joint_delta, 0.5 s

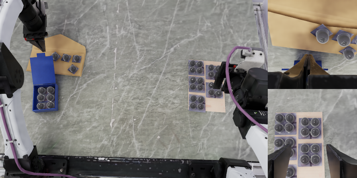R joints -3 62 28 3 1 0, 323 -324 124, 86 -6 -51, -7 -100 0, 59. L joints 4 139 128 -81 -1 -5, 432 334 77, -1 0 -100, 14 -99 -1, 0. Camera 15 -10 833, 33 0 -94, 3 -100 1

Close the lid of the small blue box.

R500500500500500500499 L510516478508507517500
